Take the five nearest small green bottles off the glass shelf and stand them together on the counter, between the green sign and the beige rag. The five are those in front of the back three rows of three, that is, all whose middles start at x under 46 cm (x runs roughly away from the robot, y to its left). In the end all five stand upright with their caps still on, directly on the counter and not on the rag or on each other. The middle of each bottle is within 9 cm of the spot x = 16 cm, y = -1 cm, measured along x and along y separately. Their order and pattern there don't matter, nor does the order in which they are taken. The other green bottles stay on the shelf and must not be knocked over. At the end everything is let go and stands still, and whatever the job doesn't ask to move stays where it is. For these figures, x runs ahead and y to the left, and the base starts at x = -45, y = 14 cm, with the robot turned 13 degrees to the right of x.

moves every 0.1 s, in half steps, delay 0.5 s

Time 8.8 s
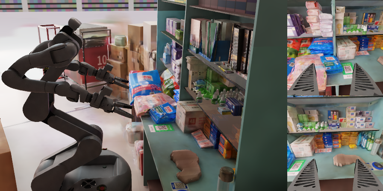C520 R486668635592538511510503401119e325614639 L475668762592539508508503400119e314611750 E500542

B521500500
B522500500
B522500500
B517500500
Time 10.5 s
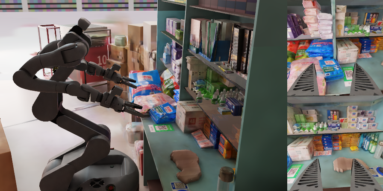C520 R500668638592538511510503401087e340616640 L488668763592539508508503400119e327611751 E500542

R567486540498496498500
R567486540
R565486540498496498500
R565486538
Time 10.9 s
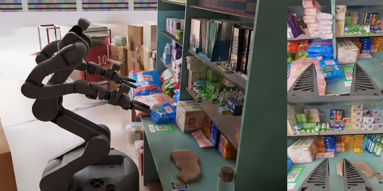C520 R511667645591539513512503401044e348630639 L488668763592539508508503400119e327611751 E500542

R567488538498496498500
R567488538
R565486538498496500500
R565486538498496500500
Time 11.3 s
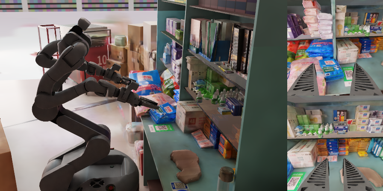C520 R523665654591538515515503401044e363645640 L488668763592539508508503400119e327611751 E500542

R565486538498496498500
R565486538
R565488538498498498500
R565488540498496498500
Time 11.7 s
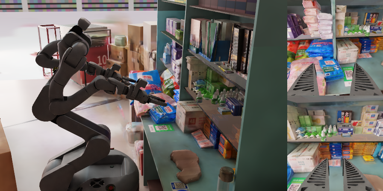C520 R535664662591538517518502402044e379654643 L488668763592539508508503400119e327611751 E500542

R565488538
R565486540498496500500
R563486540
R561486539
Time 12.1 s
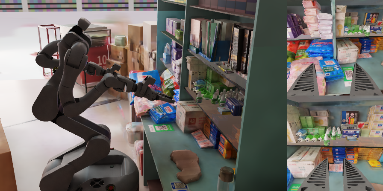C520 R547662670591538520520502402044e395659646 L488668763592539508508503400119e327611751 E500542

R555488535500498500500
R540492524
R532494521
R528494521
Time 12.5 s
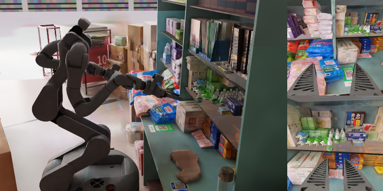C520 R559661679590538522523501403044e409661650 L488668763592539508508503400119e327611751 E500542

R526490518
R523492514498498498500
R519492512
R515494509
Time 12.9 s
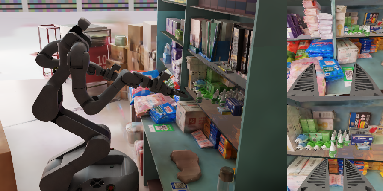C520 R568659684590538523524501403044e419659654 L488668763592539508508503400119e327611751 E500542

R511494509
R509496507
R509496507
R511494509
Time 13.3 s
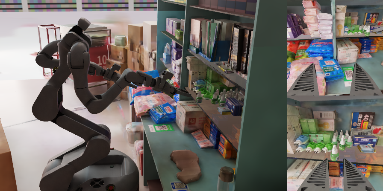C520 R573659688590538523525501403044e424658656 L488668763592539508508503400119e327611751 E500542

R511494509
R510494505
R506496501
R504496500
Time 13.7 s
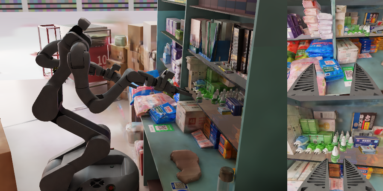C520 R574659689590538524525500403044e426658656 L488668763592539508508503400119e327611751 E500542

R502496500
R502496498
R502498498
hold
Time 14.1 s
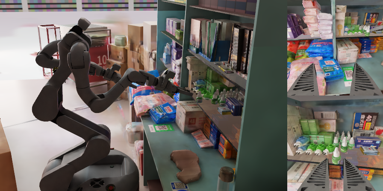C520 R576658690589538524526501403044e427657657 L488668763592539508508503400119e327611751 E500542

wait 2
R516502501
R532506505
R550510506
R562512507
R555512511
R545510514
R529508511502500500492
R521504508502500500492
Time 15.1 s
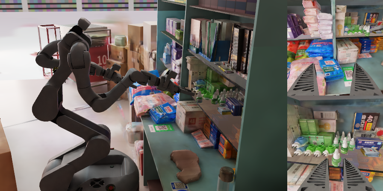C520 R580659691590538523525499403044e430657657 L488668763592539508508503400119e327611751 E500542

R512504501502500500476e513500489
R504502498502500500482e507502487
R500502496500500500492
R500502502502500502493
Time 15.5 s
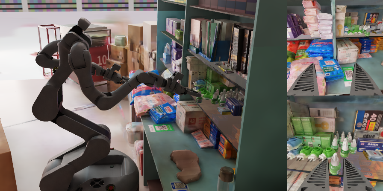C520 R590661693590537523525499403043e437654658 L488668763592539508508503400119e327611751 E500542

R500502502502500502493
hold
R498494498
R498484498
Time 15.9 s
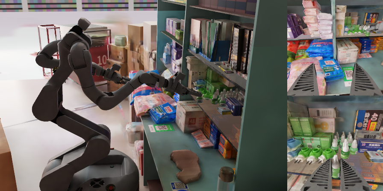C520 R592662693590537523525500403025e439654658 L488668763592539508508503400119e327611751 E500542

R488456495
R479438492
R475446492
R474462494
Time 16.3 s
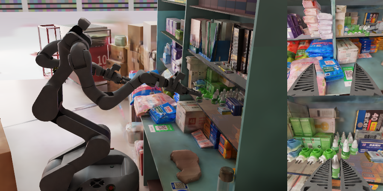C520 R592661693590537523525500403025e439654658 L488668763592539508508503400119e327611751 E500542

R484484497
R492498501e499504492
R496504502e501504490
hold
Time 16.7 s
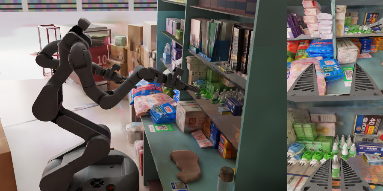C520 R589653692590538523525500403025e440653659 L488668763592539508508503400119e327611751 E500542

hold
hold
hold
hold
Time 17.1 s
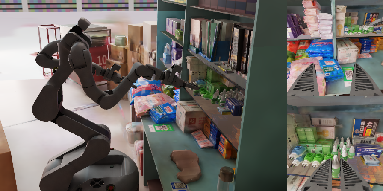C520 R586649691590537523525501403025e440653658 L488668763592539508508503400119e327611751 E500542

hold
R484502505
R467504505
R449522508
R441534509
R443546509
R451552510
R459562508
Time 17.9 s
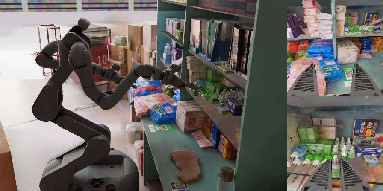C520 R584649692590537523525500403025e439654658 L488668763592539508508503400119e327611751 E500542

R465566509
R471572509
R475574510
R481576510498504500490
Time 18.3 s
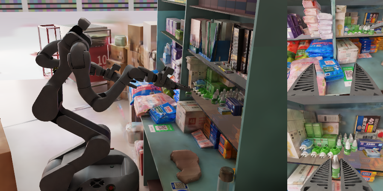C520 R573655696590537524526501403025e428657657 L488668763592539508508503400119e327611751 E500542

R483576511
R485576513500504500504
R487574511
R489574511e483502492
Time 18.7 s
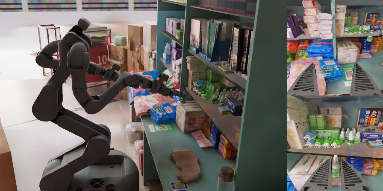C520 R567667699590537524525501403025e416659655 L488668763592539508508503400119e327611751 E500542

R491572511
R491574513
R491574515500502500500
R491574513
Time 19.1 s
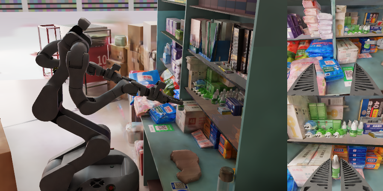C520 R564681702590537522524501403024e409660654 L488668763592539508508503400119e327611751 E500542

R491572513
R493572509
R495570510
R499568506
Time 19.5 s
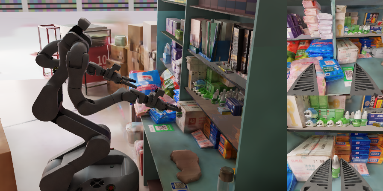C520 R562695705590537522523501403024e407660654 L488668763592539508508503400119e327611751 E500542

R500562504500502500490
R502538502
R502530502500502500504
R502530500
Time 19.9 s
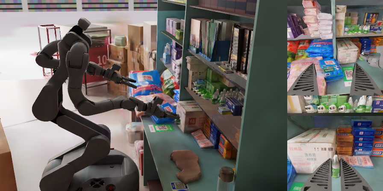C520 R560710708590537521523501403024e407659654 L488668763592539508508503400119e327611751 E500542

R502530500
R504524500
R504518498
R502514498e511502493
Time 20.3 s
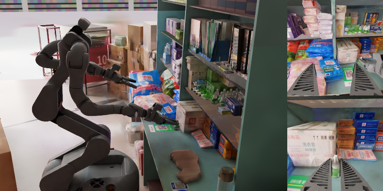C520 R560721709590538520522500402024e410659656 L488668763592539508508503400119e327611751 E500542

R502510498e511504491
R505510494
R505510494
R502508496
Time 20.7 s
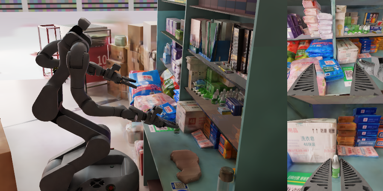C520 R560727709590538520522500402024e412659657 L488668763592539508508503400119e327611751 E500542

R502506498
R500508498
R500506498
R498506498
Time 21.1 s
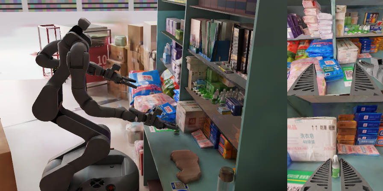C520 R560729709590538520522500402024e414659656 L488668763592539508508503400119e327611751 E500542

R498506498
R498506498
R498506498
R498506500
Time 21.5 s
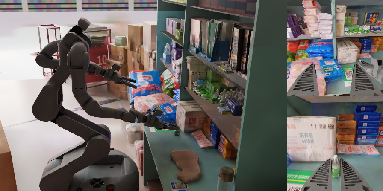C520 R560730709591537520522500402024e415659656 L488668763592539508508503400119e327611751 E500542

R498506500
R498506498
R498506498500500500521
R498506498500500500521
R498502500500500500515
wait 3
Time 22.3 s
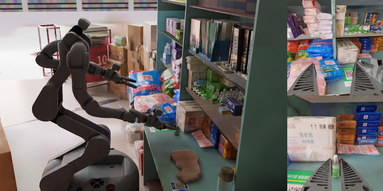C520 R560730709591537520522500402027e415659656 L488668763592539508508503400119e327611751 E500542

hold
R498490498
R498478498
R494456497
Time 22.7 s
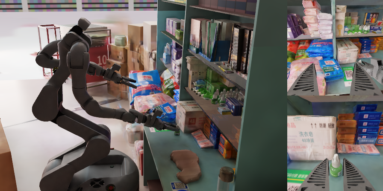C520 R560731709591537520522500402044e415659656 L488668763592539508508503400119e327611751 E500542

R490438495
R497416484
R504404472
R516398459
R522402454
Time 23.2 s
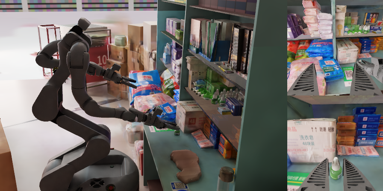C520 R560726709591537520522501402044e413659655 L488668763592539508508503400119e327611751 E500542

R524400454500498502500
R524400454
R532396453
R538398455500498500500
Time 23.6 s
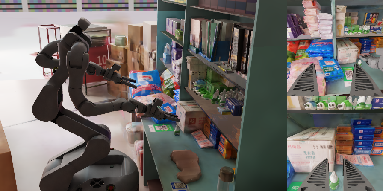C520 R561708706591537520522500402044e408660652 L488668763592539508508503400119e327611751 E500542

R546406460
R550412462
R551428468498498498500
R550440474
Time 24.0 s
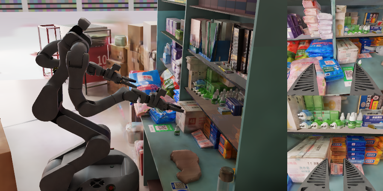C520 R565688698590538521523501403044e411661649 L488668763592539508508503400119e327611751 E500542

R552452476e561488509
R556456477
R560464479
R558472481
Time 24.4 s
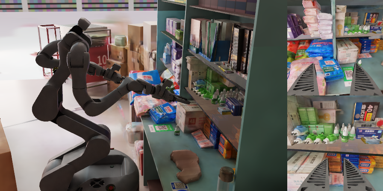C520 R573671690590538522524500403044e421661648 L488668763592539508508503400119e327611751 E500542

R543482488
R537488491
R533494493
R531494491
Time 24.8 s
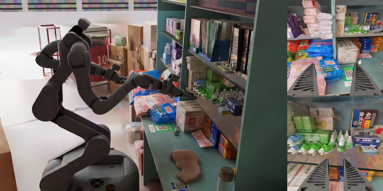C520 R584662686590537523525500403044e433658649 L488668763592539508508503400119e327611751 E500542

R527492492
R523492492
R519494494502498500500
R513494493
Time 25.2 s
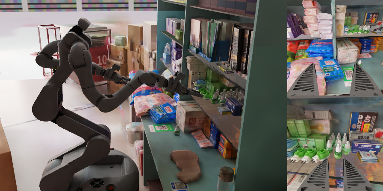C520 R592659685590537523525499403044e441656650 L488668763592539508508503400119e327611751 E500542

R511496493
R512498495
R514498495
R515496493
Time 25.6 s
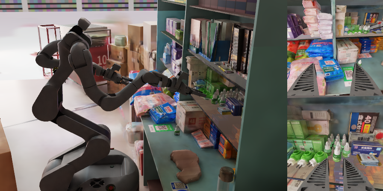C520 R596658684590538523525500403044e445654650 L488668763592539508508503400119e327611751 E500542

R511496493
R507496495
R504498496
R502498496
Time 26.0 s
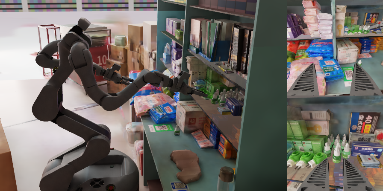C520 R598658684590538524526500403044e447653649 L488668763592539508508503400119e327611751 E500542

R502498496
hold
hold
hold
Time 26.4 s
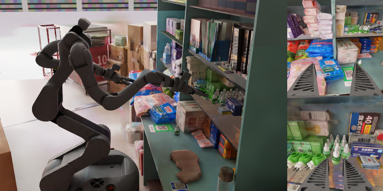C520 R599658684590538524526500403044e448653649 L488668763592539508508503400119e327611751 E500542

hold
R516502503
R532506507
R549510512
R561512515
R555512517
R545510516
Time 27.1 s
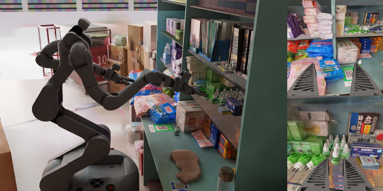C520 R600658683590537524525500403044e449652649 L488668763592539508508503400119e327611751 E500542

R529508513498500500492
R521504510498500500492
R509502507498500500476
R504500504498500498482
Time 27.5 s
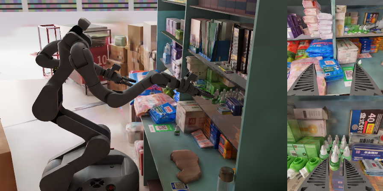C520 R610660685590538524525501403044e455649650 L488668763592539508508503400119e327611751 E500542

R500502504498500500492
R498504502498500500493
R498506502498500500493
R498506500498500500493
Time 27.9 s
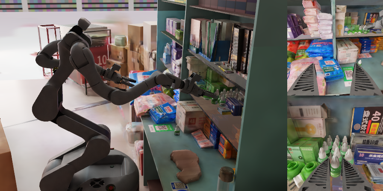C520 R615662687590538524525501403031e459646652 L488668763592539508508503400119e327611751 E500542

R498494500
R498484500
R488460495
R479438492
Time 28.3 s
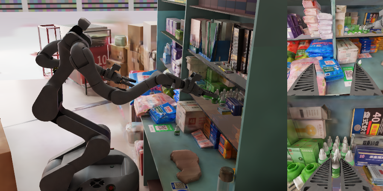C520 R616661687590537524525501403025e459646652 L488668763592539508508503400119e327611751 E500542

R475446490
R473462492
R482486494
R494500495
